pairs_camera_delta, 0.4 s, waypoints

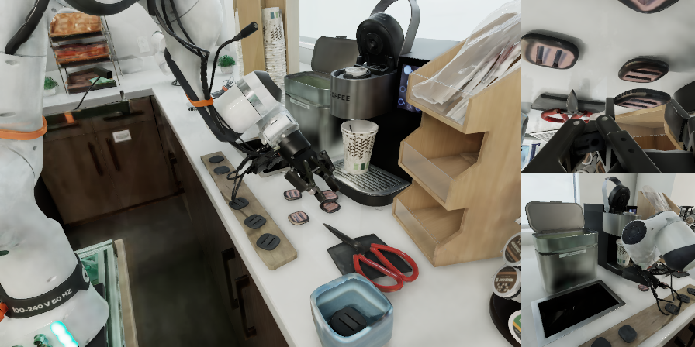R 160 45 774, 58 79 -18, 71 -39 58, 48. Camera 478, -9 -87 -49

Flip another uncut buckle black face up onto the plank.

position x=-54 y=-37 z=+9 rotation rx=+18.8 ry=-7.9 rz=+13.2 grip=-41
